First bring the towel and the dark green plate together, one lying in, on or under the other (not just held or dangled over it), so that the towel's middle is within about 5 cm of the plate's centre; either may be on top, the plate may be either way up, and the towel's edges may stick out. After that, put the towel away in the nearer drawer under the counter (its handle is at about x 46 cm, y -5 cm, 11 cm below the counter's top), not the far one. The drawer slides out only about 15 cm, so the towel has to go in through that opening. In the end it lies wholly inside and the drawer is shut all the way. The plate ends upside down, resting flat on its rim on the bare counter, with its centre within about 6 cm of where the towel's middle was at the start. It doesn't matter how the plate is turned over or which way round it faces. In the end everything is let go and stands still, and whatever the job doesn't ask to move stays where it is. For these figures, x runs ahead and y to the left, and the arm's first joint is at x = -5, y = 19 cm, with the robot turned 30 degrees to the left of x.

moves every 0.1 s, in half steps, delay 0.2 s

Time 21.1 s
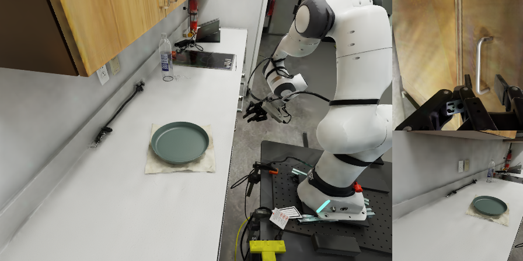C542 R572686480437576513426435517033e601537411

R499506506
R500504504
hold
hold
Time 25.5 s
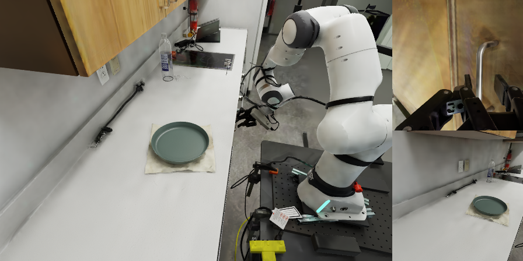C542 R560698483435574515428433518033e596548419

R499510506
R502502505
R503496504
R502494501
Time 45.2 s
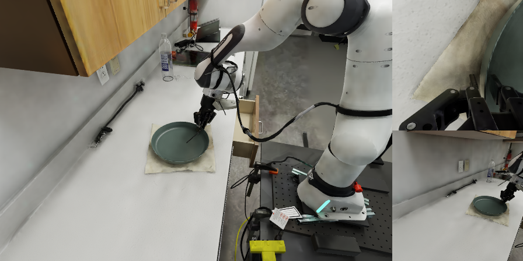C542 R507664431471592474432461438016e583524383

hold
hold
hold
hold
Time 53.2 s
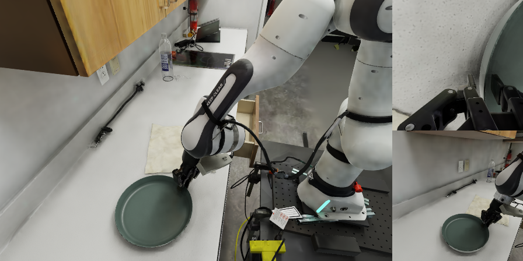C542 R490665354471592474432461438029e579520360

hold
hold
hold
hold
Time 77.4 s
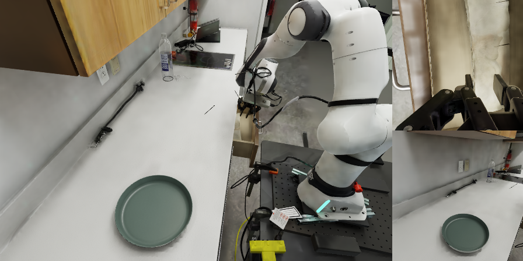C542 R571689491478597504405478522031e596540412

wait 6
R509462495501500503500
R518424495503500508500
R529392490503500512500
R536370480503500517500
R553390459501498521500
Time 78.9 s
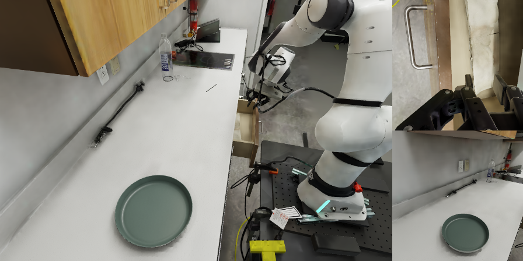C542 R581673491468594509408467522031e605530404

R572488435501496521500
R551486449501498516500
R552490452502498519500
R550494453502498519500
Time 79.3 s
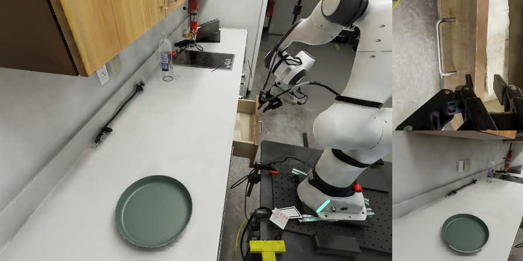C542 R594673483460591510411459521031e613526401

R550498453504498520500
R543522461503498517500
R531546468502498514500
R517554479500498509500
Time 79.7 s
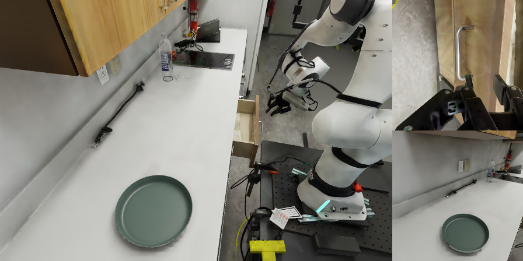C542 R603675477453588511415452520031e618526401

R502574487499498506500
R494586499
R491592509
R496578513
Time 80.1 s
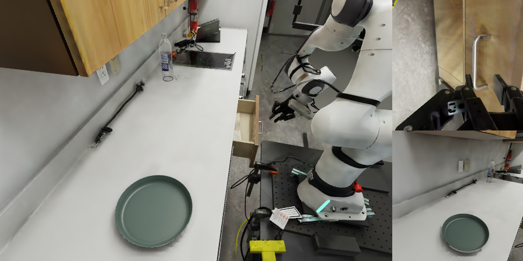C542 R606683472450586512417448520031e621530404

R499570515
R503560517
R503552517
R503544517
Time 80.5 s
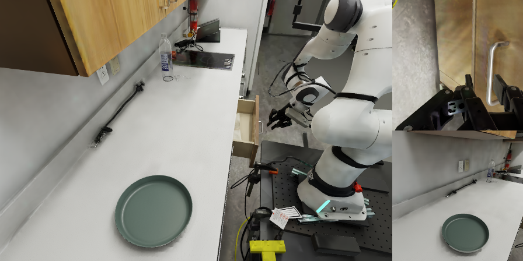C542 R605694472449585511417448519031e623537412

R501538516
R502532514
R502526514
R503524512
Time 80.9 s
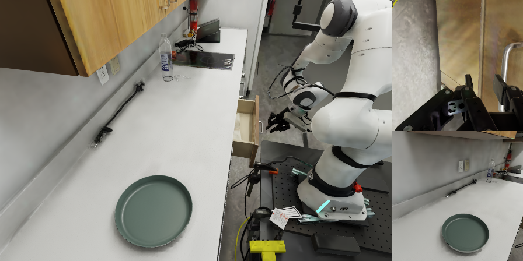C542 R605700472449585511417447519031e624542416

R503522512
R504522511
R504518511
R504512511
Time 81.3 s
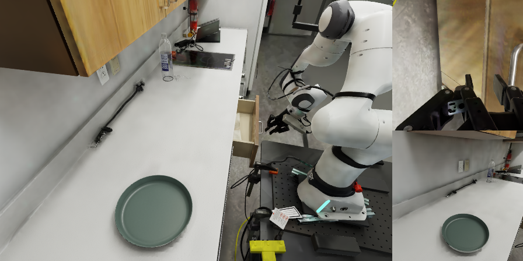C542 R605703472449585511417447519031e624544418

R504508511
R504504511
R504502511
R503502508
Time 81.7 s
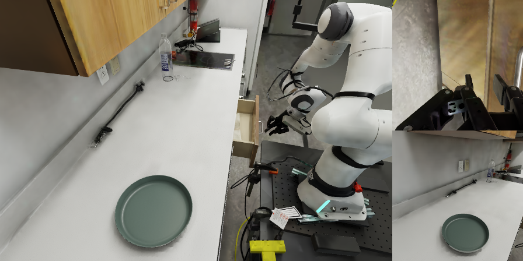C542 R605705473449585511417447519031e625546419

R502502505
hold
hold
hold
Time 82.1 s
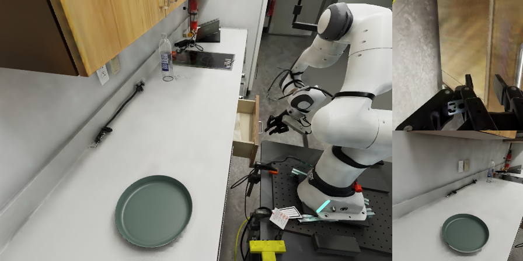C542 R606705474449585512417447519031e625546419

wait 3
R488498501
R479500503
R471500506
R465500507
R447502512
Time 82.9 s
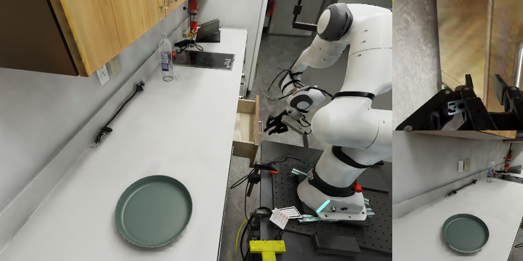C542 R604705474448585512417447519031e625546420

R428502516
R403500522
R381496524
R398494522
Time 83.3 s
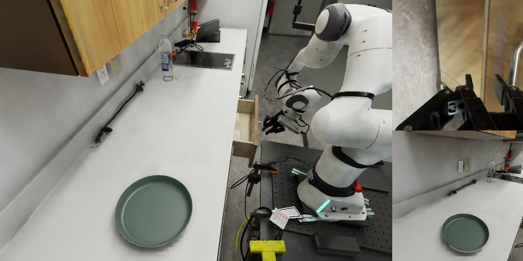C542 R600706475450586512416448519030e623547420

R396494521
R396494521
R423494516
R421494517
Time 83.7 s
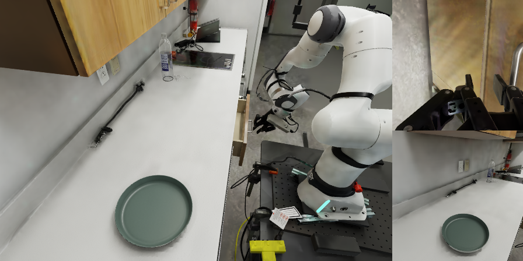C542 R587706478450586512416448517030e617548422

R423494516
R423494516
R436494513
R440494513
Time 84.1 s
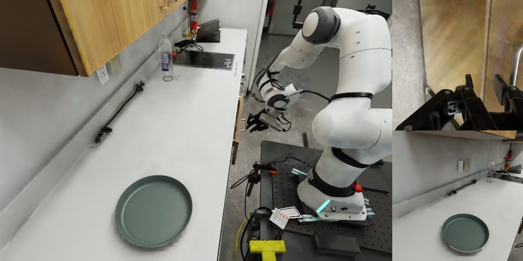C542 R578706480450586512416448517030e614550423

R446494511
R450494511
R453494510
R455494509
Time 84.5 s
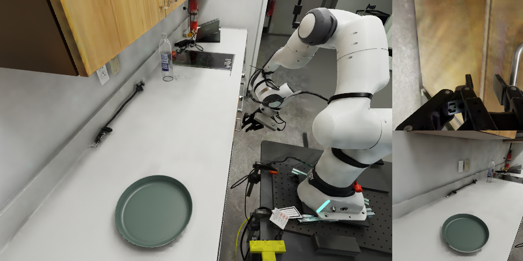C542 R572706481449585512416448517030e611551423

R455494509
R458494508
R458494508
R461494508
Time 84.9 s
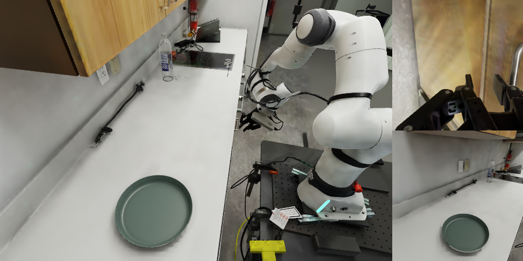C542 R569706482449585512416448517030e609551423

R468496507
R472496507
R476494504
R478494505
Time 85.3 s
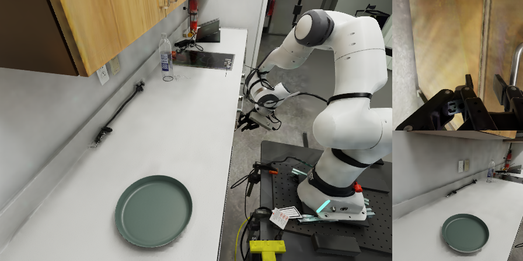C542 R567706483449585512416448517030e608552424

R478494505
R480494504
R483494503
R483494503
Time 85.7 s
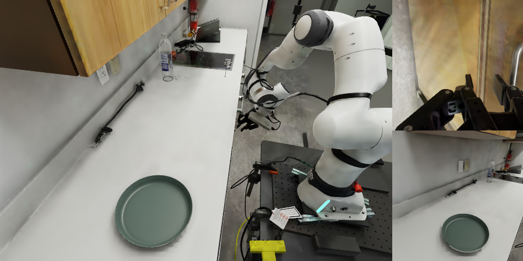C542 R566706483450585512417448519030e608552424

R483494503
R483494503
R510472498499498502506
R536450491499498502506
R539406488497494492505
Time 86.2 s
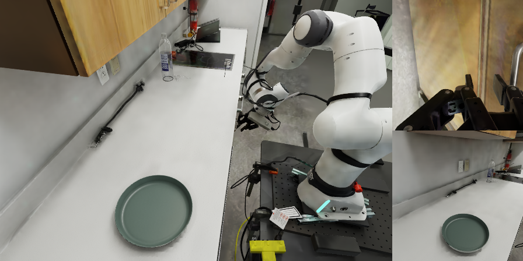C542 R566707483450586512416449520031e607551423

R538364481497492483500
R532332471495488473500
R525364459495490478500
R522362446493490474500
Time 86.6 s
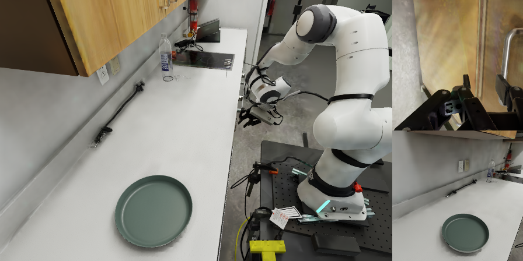C542 R569698486454588512414452518036e606546419

R521374435490488471500
R519374429490486466500
R496380418493480465500
R476390404493476468500
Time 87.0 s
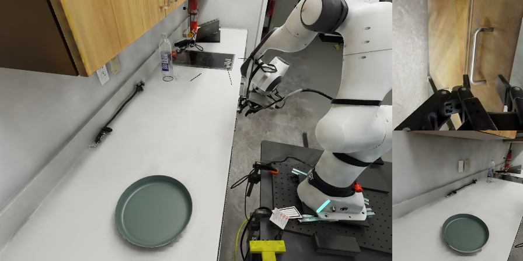C542 R568678485465593509408464513037e600531405

R465416398493474472500
R465440398494476477500
R470458405494476477500
R495476428494482481500
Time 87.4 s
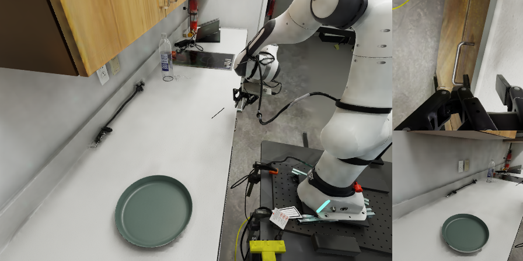C542 R558663476478597506402478502037e597522390

R495478433495482482500
R492476434495480482500
R481472429496478480500
R492476438496482485500
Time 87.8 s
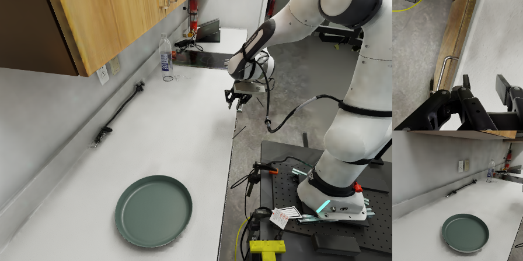C542 R549658467485599503401485492037e596519384

R490476435496482485500
R489478430497480483500
R484476423498476481500
R494482435498482486500
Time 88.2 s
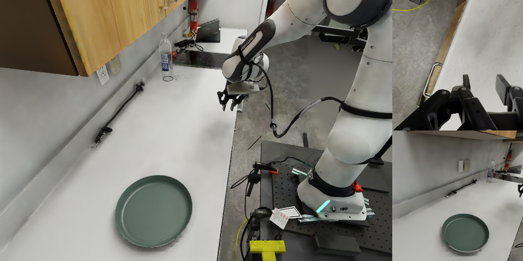C542 R541655460490599502402490482037e595518380

R494482430500482487500
R498484428502480487500
R493484419503476486500
R503486435502482487500
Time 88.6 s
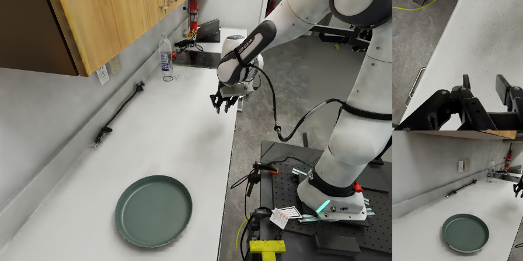C542 R533653451494600502404495472037e595517376

R505488431503482488500
R506490429503480488500
R500492418506478487500
R508492433505482489500
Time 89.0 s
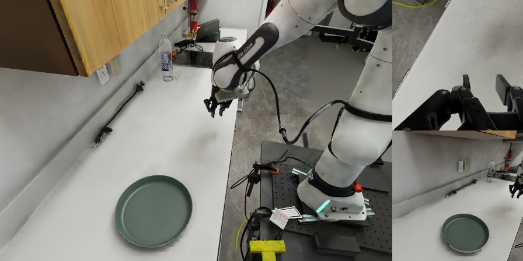C542 R526651442496600504408498462037e595516372

R507494430507482490500
R507494430509480491500
R502496423509478491500
R507496439508482493500
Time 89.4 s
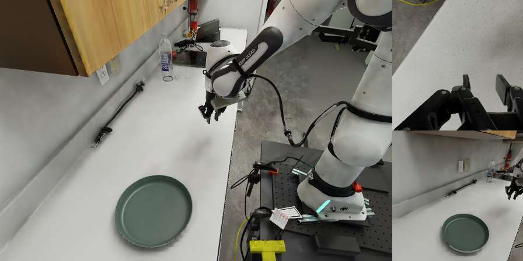C542 R520651431498600506412501453037e595515369

R506496438509482495500
R504496437511480496500
R498496428512476495500
R506498443510482494500
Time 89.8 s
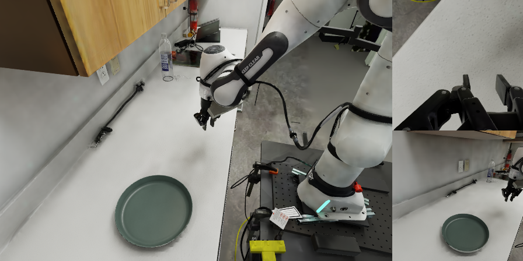C542 R515650420498600508417503445037e596514366

R502496441510482494500
R502496441512480495500
R497498434513476495500
R505498449511482496500
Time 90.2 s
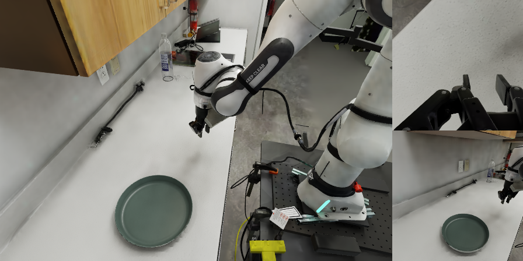C542 R510650409498599512423506437037e596514363

R501498447511482496500
R499498446512480495500
R492498438513476495500
R500498453512482495500
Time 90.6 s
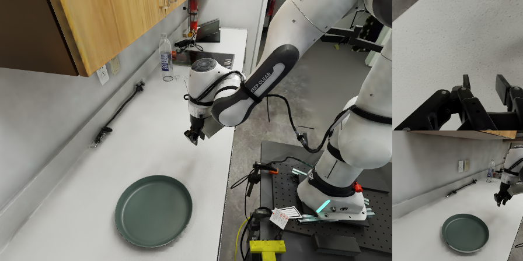C542 R504650399497599515430508429037e595514361

R496498454512482495500
R492498454512480495500
R482498445514476494500
R488498461512482495500
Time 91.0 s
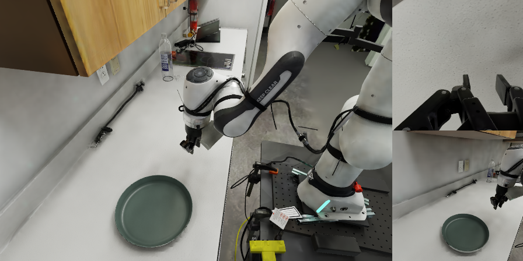C542 R500650387495598518437511423037e594514358

R487502458512482493500
R484504459513480491500
R477506451515478492500
R484508465513484491500
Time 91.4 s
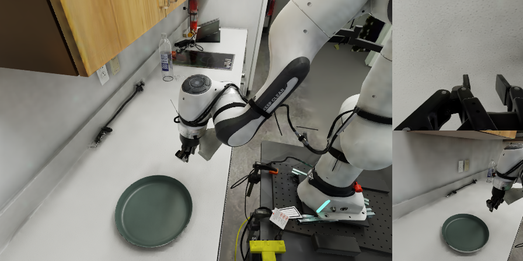C542 R495648377492598520446513417037e593514357

R483508463513484491500
R479508461513482491500
R472506453515478492500
R480506468513482491500
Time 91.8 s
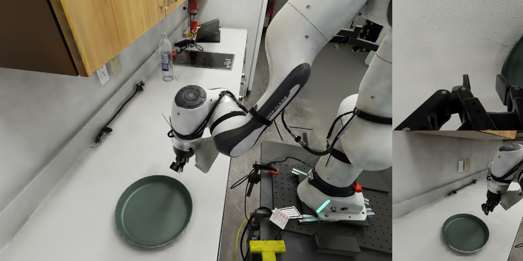C542 R490648366490597523454516413037e590515356

R477506464515482492500
R473506464515480492500
R468506456517478493500
R476508471514484494500
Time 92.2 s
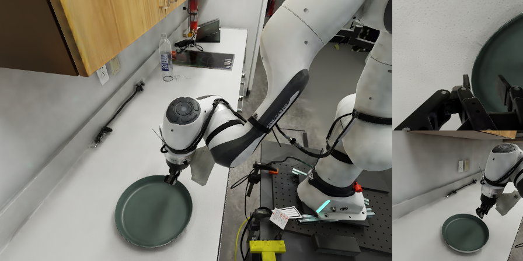C542 R485648355488596525464519409037e586516355

R474508467516484494500
R470508465516482494500
R463506457519478494500
R472506471516484494500
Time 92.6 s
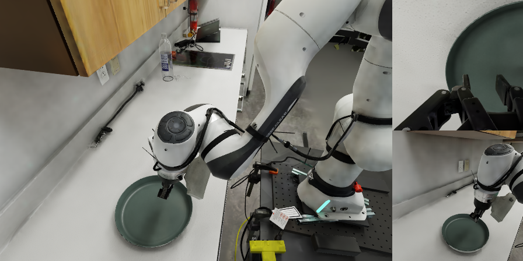C542 R480648345486595527473523406037e582518353

R468508469516484494500
R467510466516482494500
R461510457516480494500
R472510475516486494500
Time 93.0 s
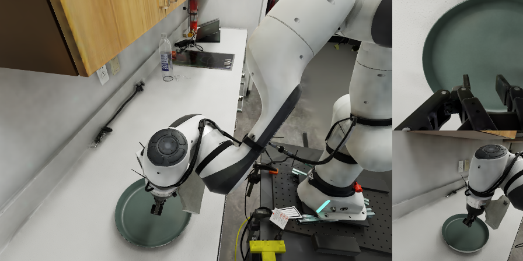C542 R475648335483594529482526405037e577520352

R475512470513488495500
R475514465515488496500
R475514461515490496500
R480518450513492495500
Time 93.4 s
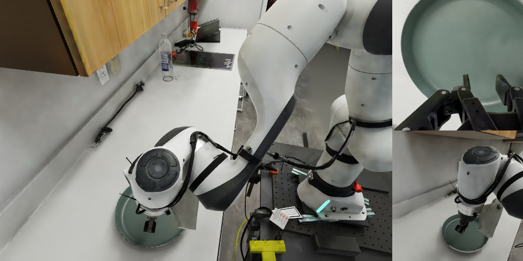C542 R470648324482594530490529405037e572523350

R483520449512496497500
R485522457512498497500
R487518480512500499500
R488516492512500499500
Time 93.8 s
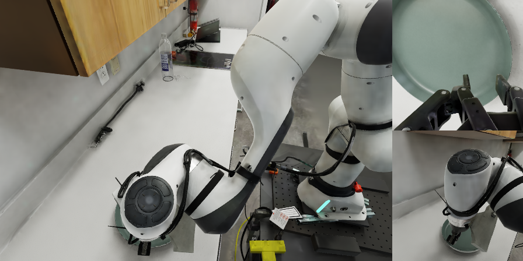C542 R468650312481593530495530405037e567527346

R489514499510500498500
R490512502512500499500
R491512505512500499500
R494510508512500499500
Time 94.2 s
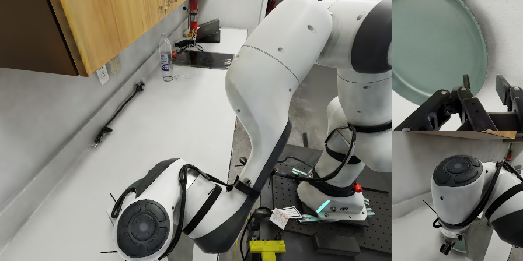C542 R467651304481593530495530405037e564529344

R495510511512500499500
R493508514512500499500
R494508517512502499500
R494508517512502499500
